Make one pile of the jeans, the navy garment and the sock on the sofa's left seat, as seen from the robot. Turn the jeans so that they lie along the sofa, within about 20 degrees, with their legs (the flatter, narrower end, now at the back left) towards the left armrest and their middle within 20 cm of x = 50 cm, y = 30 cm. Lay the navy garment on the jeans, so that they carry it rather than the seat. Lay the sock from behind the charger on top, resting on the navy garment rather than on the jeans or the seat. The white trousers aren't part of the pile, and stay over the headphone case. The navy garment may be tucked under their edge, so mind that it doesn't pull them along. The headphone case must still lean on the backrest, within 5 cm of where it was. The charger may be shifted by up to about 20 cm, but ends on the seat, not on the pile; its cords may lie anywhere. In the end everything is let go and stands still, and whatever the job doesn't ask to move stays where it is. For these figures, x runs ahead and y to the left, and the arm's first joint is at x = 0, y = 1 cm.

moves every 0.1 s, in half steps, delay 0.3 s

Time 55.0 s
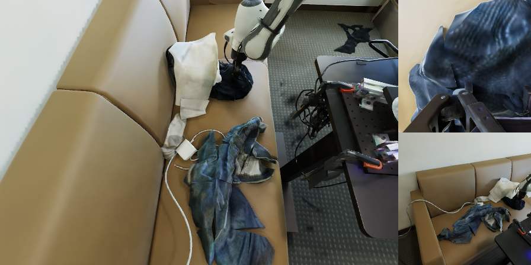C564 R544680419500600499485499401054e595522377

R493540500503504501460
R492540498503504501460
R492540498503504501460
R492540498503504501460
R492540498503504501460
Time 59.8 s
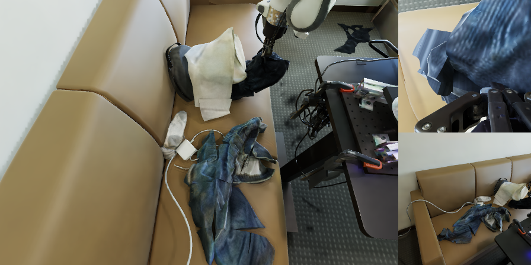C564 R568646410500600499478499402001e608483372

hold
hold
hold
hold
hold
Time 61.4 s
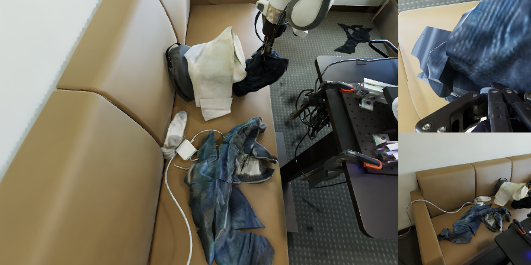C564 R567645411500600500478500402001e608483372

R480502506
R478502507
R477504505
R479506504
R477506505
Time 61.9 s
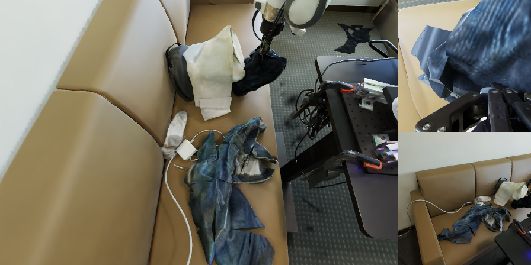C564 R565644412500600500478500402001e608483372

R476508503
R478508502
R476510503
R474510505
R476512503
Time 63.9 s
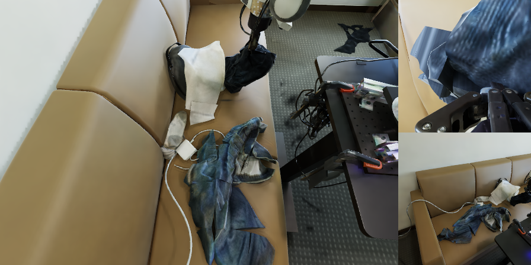C564 R553641415500600501479501402001e605484371

R495520496
R495520496
R495518496
R495516496
R497512499
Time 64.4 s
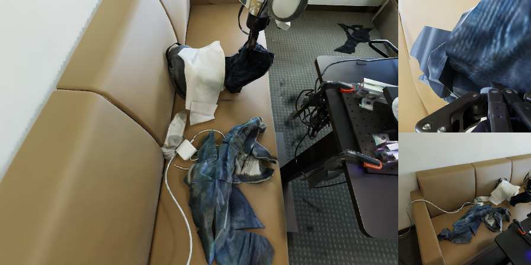C564 R552641416500600501479501402001e605485371

R501506502
R502502503
R505498504
R505496504
R504496502
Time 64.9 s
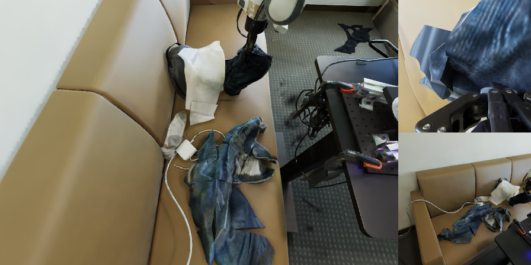C564 R551644415500600499477499403001e604487371

R501496502
hold
hold
hold
hold
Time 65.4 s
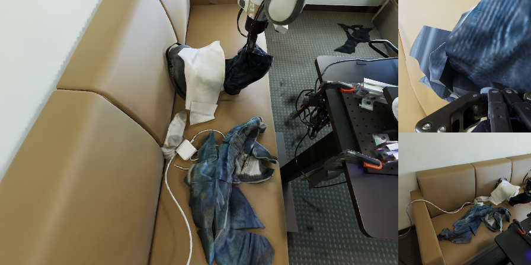C564 R551644415500600500478500403001e603487371

hold
hold
hold
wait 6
R503500498
R503500498
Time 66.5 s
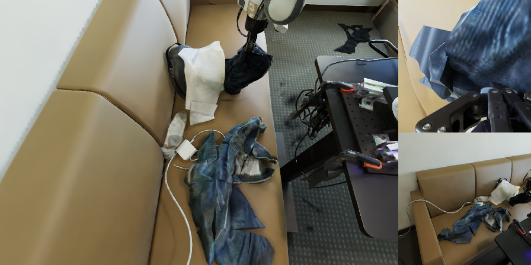C564 R551644415500600500478500402001e603487371

R497500499
R492502503
R490502504
R484504505
R481504507
R479506508
R479508511
R479510511
R480514510
R479516511
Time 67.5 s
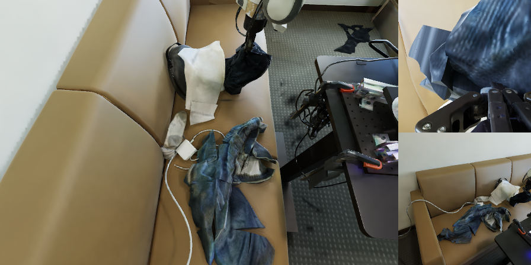C564 R549643416499600500478500402000e603487371

R477518512
R477520512
R475522513
R475524513
R477524512
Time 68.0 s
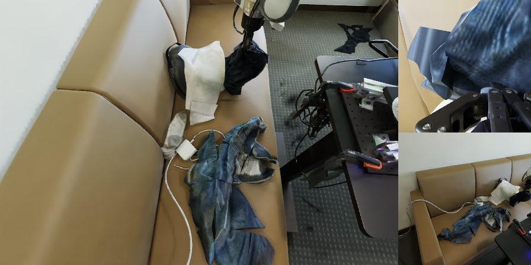C564 R547642416500600501479501402000e602487370

R474524512
R473524513
R474524512
R473524510
R471524511
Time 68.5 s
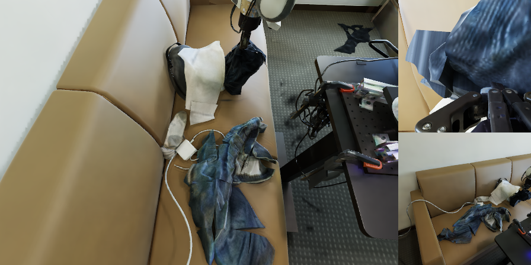C564 R545642418500600501479501402000e601488371

R473524510
R471524511
R470524512
R471524511
R476522511
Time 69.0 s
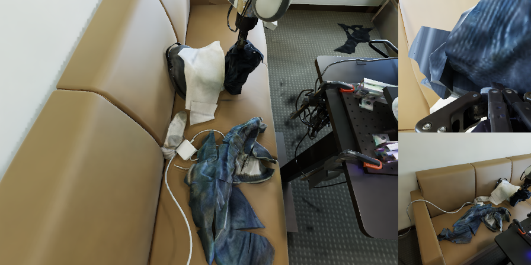C564 R542643419500600501479501402000e600490371

R481522507
R483522506
R483520506
R483520506
R483518504
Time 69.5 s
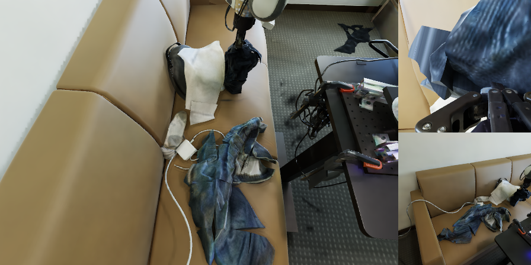C564 R541643420500600501479501402000e600491371

R485516502
R488510500
R490506499
R493500500
R498496501
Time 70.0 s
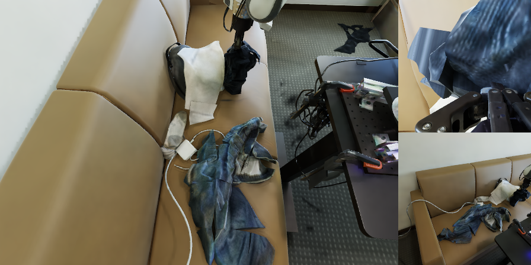C564 R539646421501600500479500402000e599494372

R502494503
R502492503
R502492503
R502494503
R504494502
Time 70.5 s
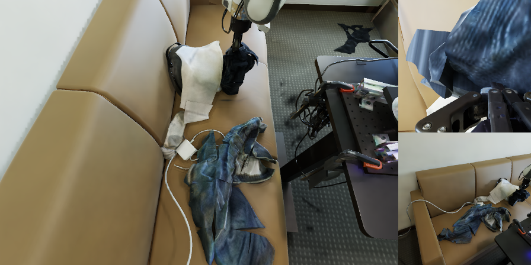C564 R538647420500600499478499402000e599495373

R503494501
R503494501
R503494501
R503494501
R503494501
R503494501
R504496500
R504496500
R505498497
R505500497
R505500497
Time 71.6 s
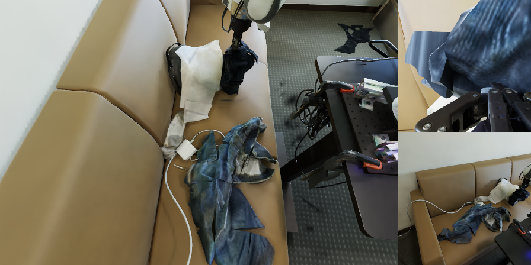C564 R538646421500600500478500402000e599495373

R505500497
R506502498
R504502500
R503502498
hold
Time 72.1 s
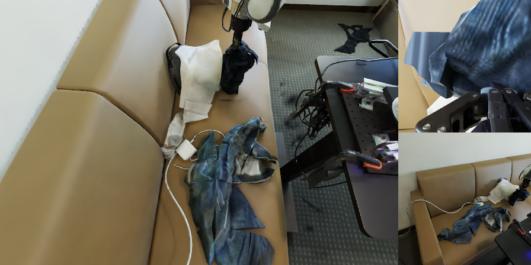C564 R538646421500600500478500403000e599494372

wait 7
R499504506
R495506510
R493508512
R491510515
R488514522
R486514523
R484518527
R482522528
R481524529
R479526530
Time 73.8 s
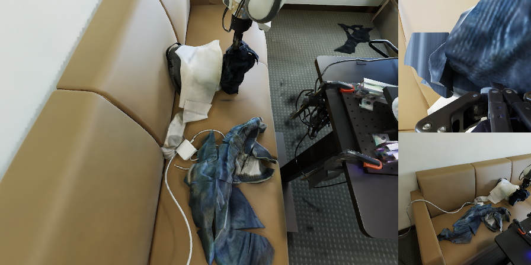C564 R538646421500600500478500403000e599494372

R477526531
R477526531
R476526530
R474528531
R475528528
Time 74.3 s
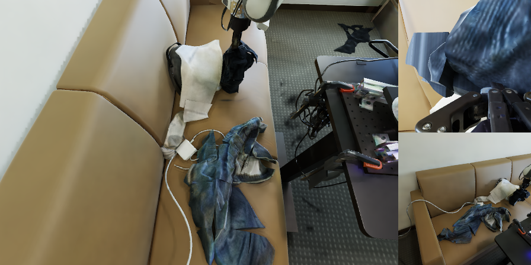C564 R538647423501600500477500403000e599496373

R476526525
R477524520
R477522517
R478520514
R478520514
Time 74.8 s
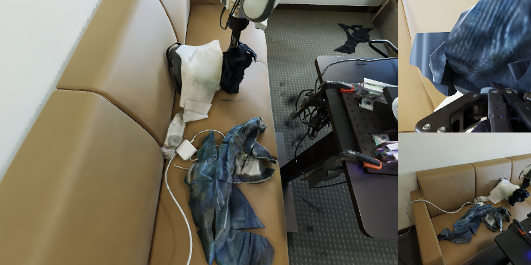C564 R537648426501600500476501403000e598498374

R479518511
R479512511
R481506507
R482500505
R483498504
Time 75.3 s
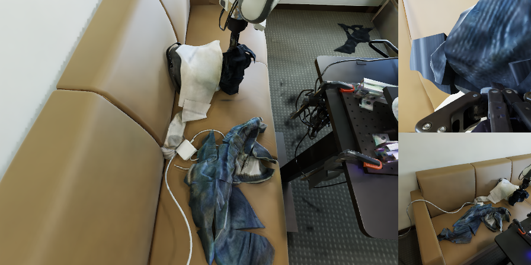C564 R537650427502600500478500402000e598501374

R483498504
R485498502
R485496502
R485496502
R485496502
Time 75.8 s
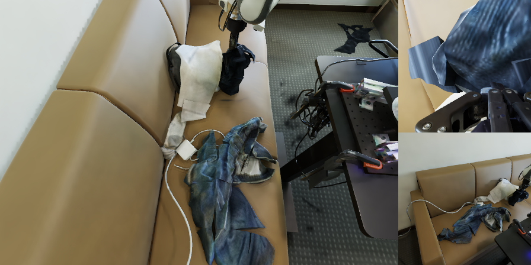C564 R536651427502600500478500402000e598502375

R496494498
R507494496
R521492492
R533488488
R548486486
R562480482
R580464473
R594450466
R602432459
R602416451501502497500
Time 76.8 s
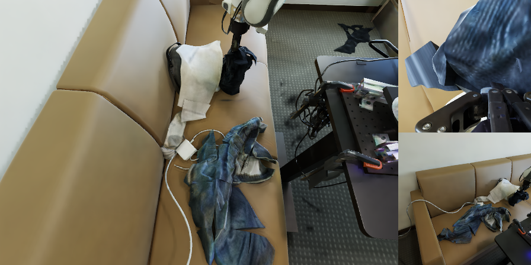C564 R539653426500600500478500403000e599501375

R595404449
R587396447501504497500
R576404452
R566416455
R552438467
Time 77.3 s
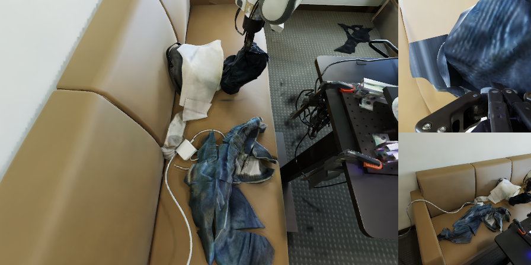C564 R550647422500600500477500403000e603492374

R540458474
R531470482
R526476488
R523478492
R523476492
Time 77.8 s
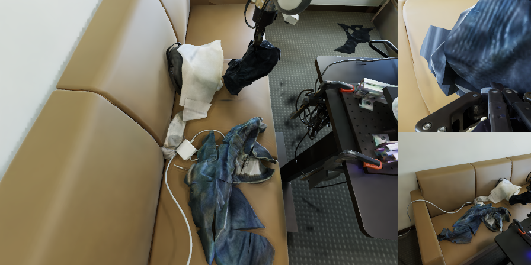C564 R557637416501600500477500403000e608480370

R522478490
R517482489
R510488489
R503494493
R496502498
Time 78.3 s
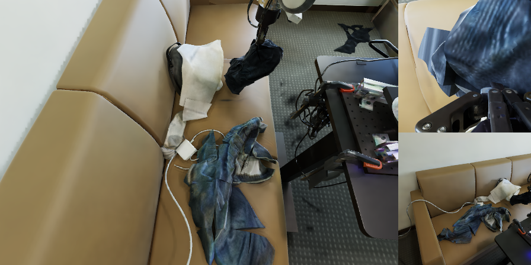C564 R560635416501600500476500403000e609478369

R496506500
R495506503
R495506503
R496506505
R496506505
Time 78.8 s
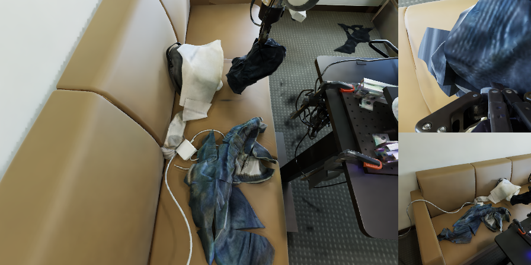C564 R561633414501600500476500403000e610476368

R496506505
R496506505
R495506503
R495506503
R497506502
R498506501
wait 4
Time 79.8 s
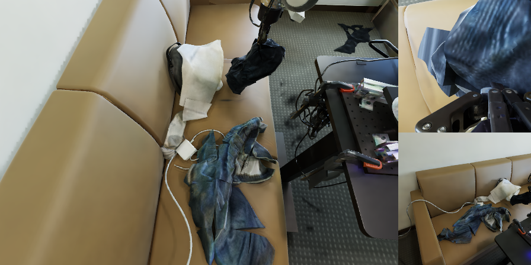C564 R560634415501600500476500403000e610477368

hold
R500482488502506499500
R500468474502508499500
R498434444502514499500
R499400417502520499500
R501376386502526499500
R502364366501532497500
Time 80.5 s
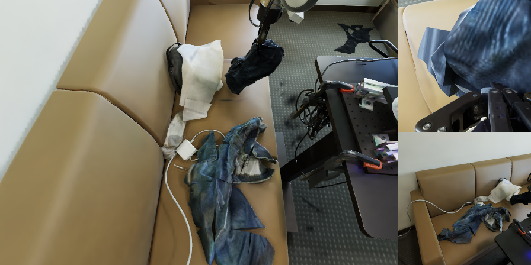C564 R560634414500600500473500404000e610476367

R502372347498538497500
R498384337498540497500
R493404333499544498500
R488418332499546498500
R484432334497546499500
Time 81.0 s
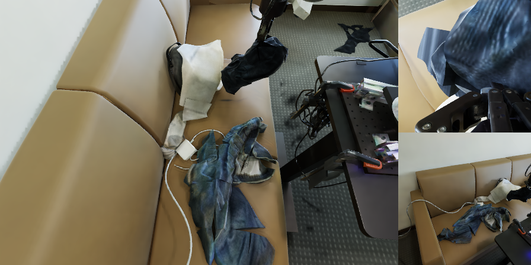C564 R554617396500600501456501410000e613463353

R481438337497548499500
R479446338497546499500
R479450340497546499500
R480460339497546499500
R482466338497544499500
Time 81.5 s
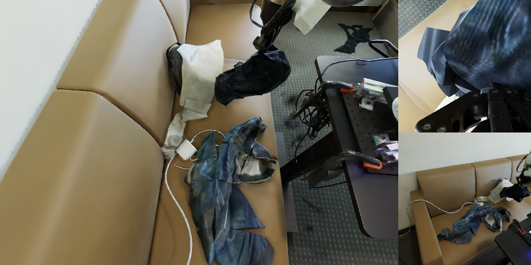C564 R548606370500600501435501424000e616454336

R486478338497542499500
R488486337496540498500
R490496340496538498500
R490502340496538498500
R487508342498538497500
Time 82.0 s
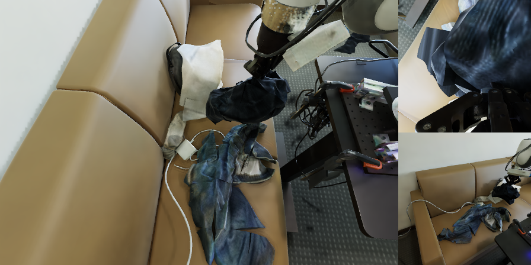C564 R541602340500600501417501445000e617451325

R484516342498536497500
R477522341498536497500
R474526344498534497500
R470530346500532496500
R469534347500532496500
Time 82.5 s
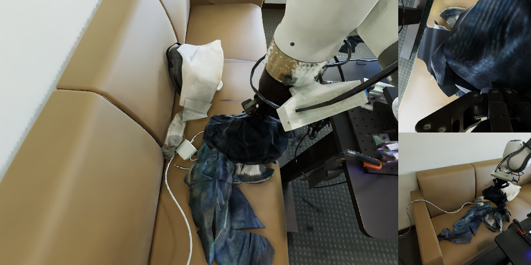C564 R537603306499600500405500469000e614452316

R471544350501530497500
R471556355502526496500
R474576367502520496500
R474594374502516496500
R478614388502510496500
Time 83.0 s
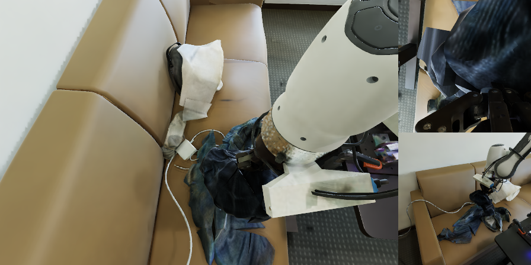C564 R533608276499600499401499490000e605458308

R478628395
R481636400
R485640403
R489638405
R493636407
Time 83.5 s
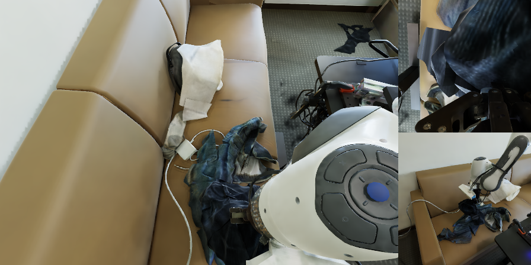C564 R531624252501600499400501498000e592471296

R496622424
R497610440
R505598466
R506588484
R508576495
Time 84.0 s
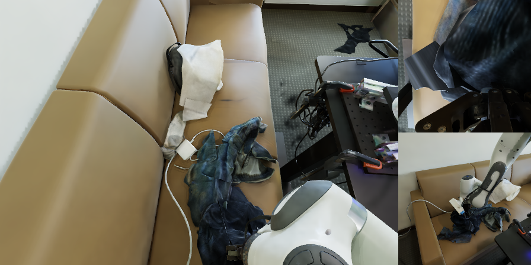C564 R531647234502600498400502499000e583491283

R512568500
R515562505
R515562505
R517558504
R517558504
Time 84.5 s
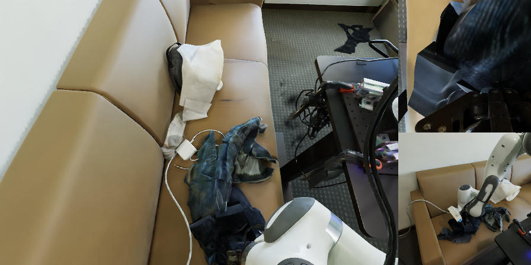C564 R533661231502600499400502499000e580503277

R518550505
R517542504
R519538507
R517538508
R518536510
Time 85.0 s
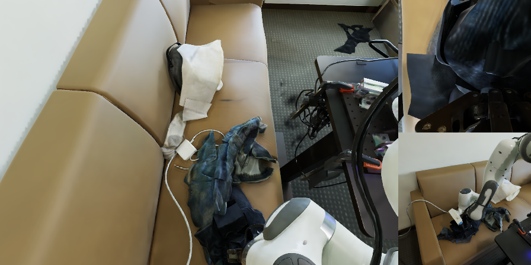C564 R534666231501600498400501499000e580507276

R518536510
R518536510
R518536510
R517524508507498500500
R517510508507498500500
R517494508510500501500
R514476507512500500500
R514448507515500498500
R512420507518500498500
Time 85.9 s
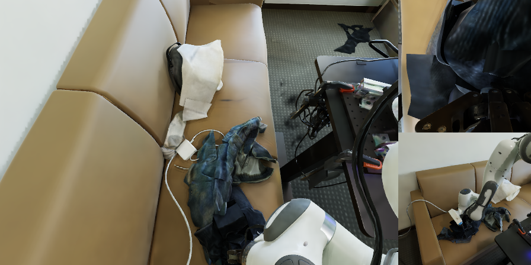C564 R534666231501600498400501499000e580507275

R509396513522502498500
R510380520524502497500
R514372534527502497500
R518372543528502496500
R522378557531502497500
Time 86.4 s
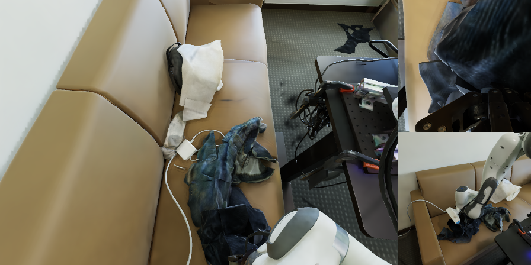C564 R533660229501600503400501499000e583503273

R523382566534502497500
R525390576537502498500
R525396584538502497500
R524402582537502498500
R523408580537502498500
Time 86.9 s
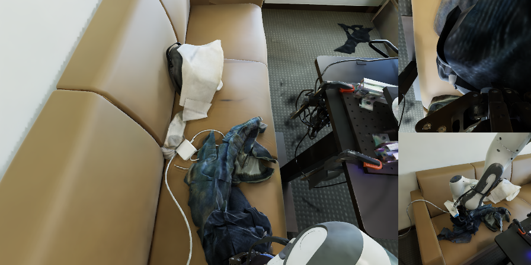C564 R532639236502598521400502501000e591488272

R521422567529500498500
R520434554523500499500
R520454535516500499500
R520466523512500500500
R520474516507500500500
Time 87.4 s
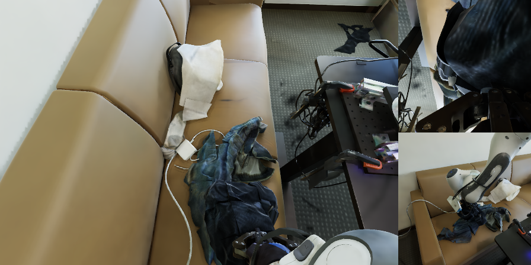C564 R533626247504592539400503503000e597480272

R518476513
R518476513
R516476511
R515478509
R512482504
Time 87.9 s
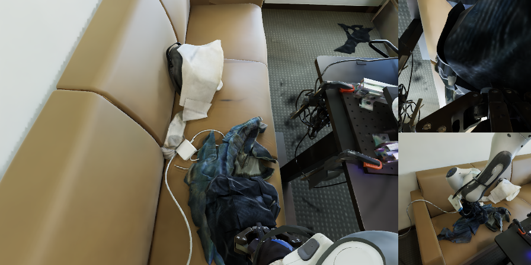C564 R533623250504590543400503503000e598479272

R508490502
R504498502
hold
R497506499
R496506498
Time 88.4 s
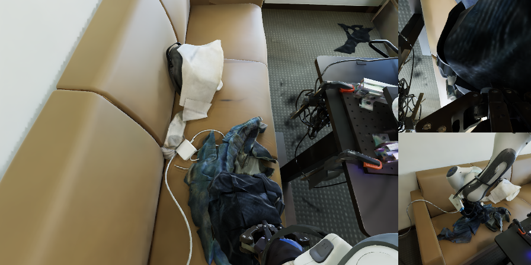C564 R535620252504589546400503503000e601476271

R497506495
R497506495
R497506495
R497506495
R497506495
R497506495
R497506495
R497506495
R497506495
R498506497
R499504498
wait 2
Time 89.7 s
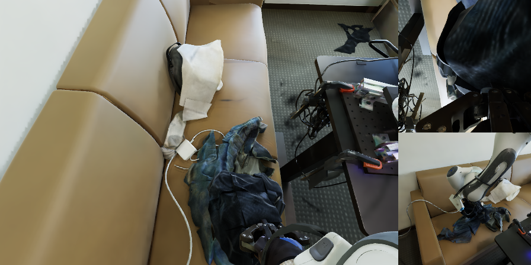C564 R535620252504589546400503503000e601476271

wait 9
R497516502
R493532504502498499500
R490558506
R485578507505498497500
R483592499506496498500
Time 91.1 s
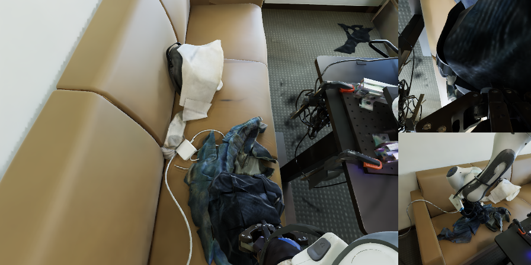C564 R535621252504589545400503503000e600478271

R479598490506496498500
R480596477
R481592467
R485586458
R487582454
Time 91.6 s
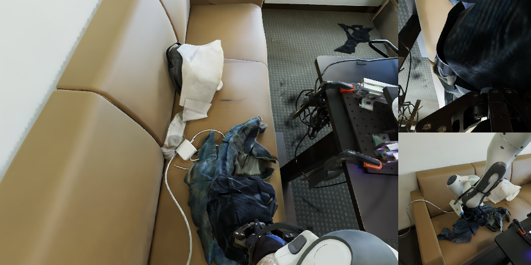C564 R534632253505588546400504503000e596485268

R490580452
R493578452
R496574457505502504500
R500570460507502503500
R503564465507502503500
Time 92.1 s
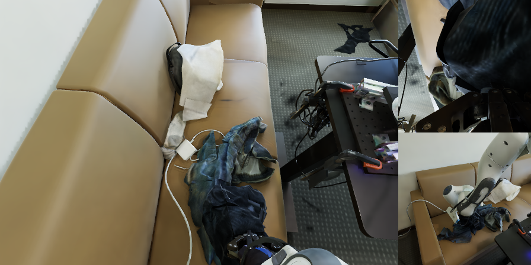C564 R533649245506589546400506501000e592500263

R504560469507502503500
R506556472508502505500
R505554475508502505500
R507550477508502505500
R508548479507502503500
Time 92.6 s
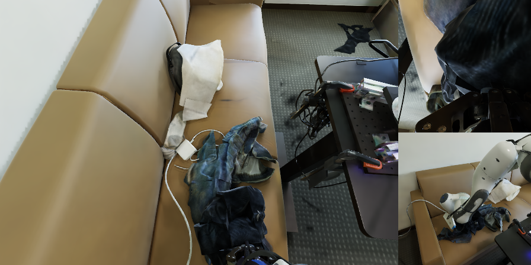C564 R533660239506589545400506501000e591512260

R506538484505502504500
R506528491505502504500
R505518497507502503500
R504512500507502503500
R506508501507502503500
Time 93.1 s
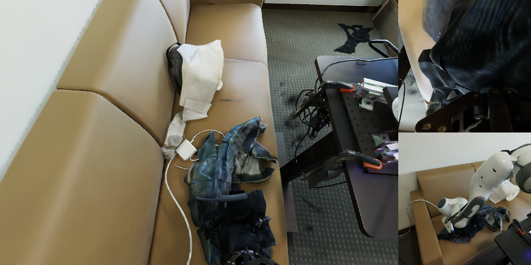C564 R534667235506589546400506501000e591520258

R507508503507502503500
R507506503507500503500
R504506502
R500504504
R499502506
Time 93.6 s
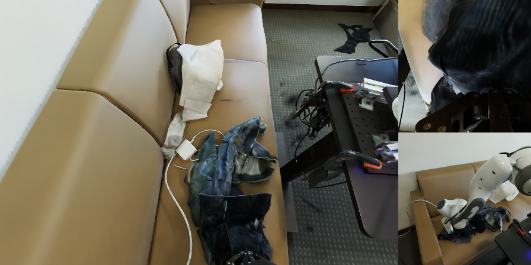C564 R534668234506589546400505502000e591522257

R497500507
R497500507
R499500506
R498500504
R499498503
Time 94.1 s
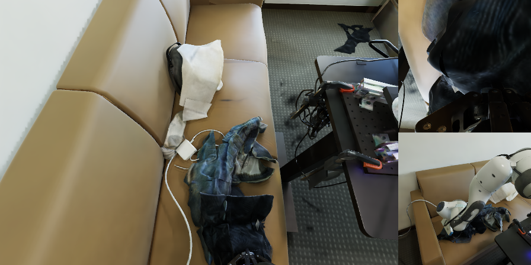C564 R535669234504588548400504501000e593524256

hold
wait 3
R500502500499500498540
R500506500499500498540
R500510500499500498540
R501512497497500499539
